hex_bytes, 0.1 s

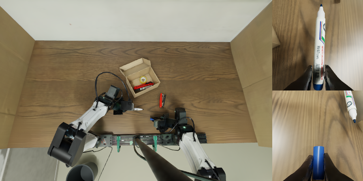R 146 866 90, -78 57 24, -1 -41 91, 15. L -32 841 156, 57 82 -1, -2 0 -100, 15. Camera 903, 3 95 32, 100 -3 0

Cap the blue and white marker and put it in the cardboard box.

81987D81388D7EF8A9FFF7F68047FB800800800FFF
